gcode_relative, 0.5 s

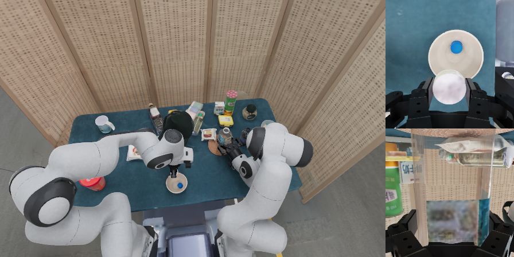R 552 -220 109, 89 45 1, -45 89 0, 75. L 297 64 189, 0 5 -100, -100 -4 0, 37. Camera -159 -26 1237, 57 0 -82, 1 -100 1

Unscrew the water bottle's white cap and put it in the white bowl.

T1 G91 G1 X-6.2 Y-2.7 Z-0.3 A-0.2 B0.2 C0.0 S84.7
T2 G91 G1 X-2.6 Y6.1 Z-60.7 A0.2 B0.2 C-2.4 S0.4
